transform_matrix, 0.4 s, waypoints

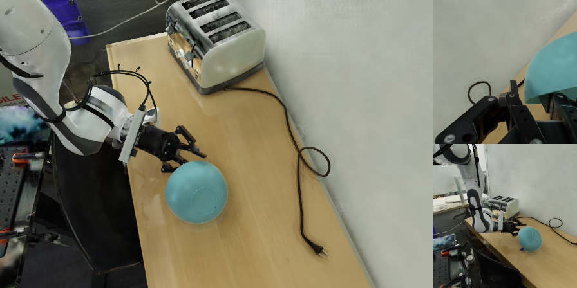R 646 41 114, 86 -51 2, -41 -72 -57, 31. Camera 667 -263 804, 3 45 -89, 100 -6 0
matrix: -0.304 -0.406 0.862 0.646 -0.478 -0.718 -0.506 0.041 0.824 -0.565 0.024 0.114; gripper: 0.031

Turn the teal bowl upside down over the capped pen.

matrix: -0.201 -0.691 0.695 0.648 -0.266 -0.644 -0.717 0.055 0.943 -0.329 -0.054 0.075; gripper: 0.053
